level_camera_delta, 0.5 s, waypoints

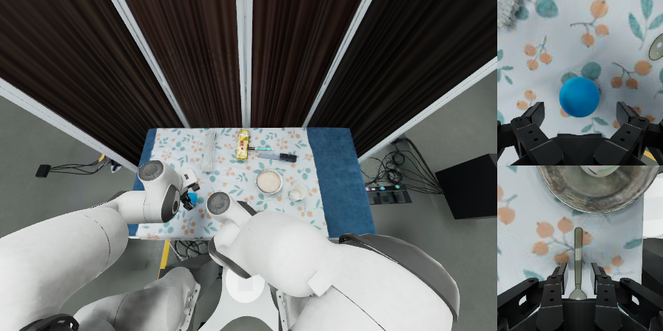R -83 847 100, 0 100 0, -10 0 -99, 28. L -269 796 180, 0 100 0, 51 0 -86, 85. Camera 881, 0 92 38, 100 0 0

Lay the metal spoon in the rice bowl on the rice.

R500513502500500500497 L500500500500500500499
